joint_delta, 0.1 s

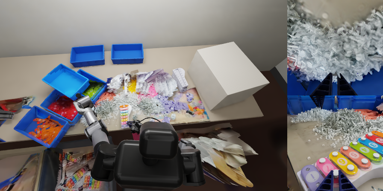R joints -30 -16 64 -71 -5 -9 -71, 337 177 45, 42 88 -21, 90 -43 0, 10. L joints -48 32 46 -41 -7 76 -105, 437 553 44, 13 16 -98, -79 62 0, 10. Camera -49 38 1284, 48 0 -88, 4 -100 2

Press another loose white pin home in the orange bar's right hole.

R500502502507500496500490 L502497500497502502502490
